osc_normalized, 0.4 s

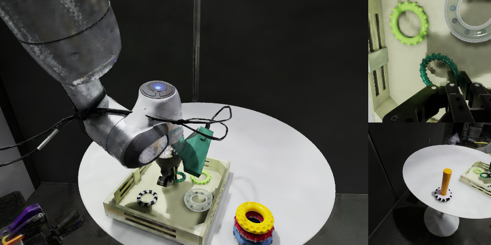R 529 -71 54, 25 18 -95, -85 -43 -30, 13. Camera 175 -487 548, 61 63 -48, 72 -70 0

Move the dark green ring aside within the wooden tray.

[0.000, 0.003, -0.094, 0.005, 0.001, 0.000, 1.00]
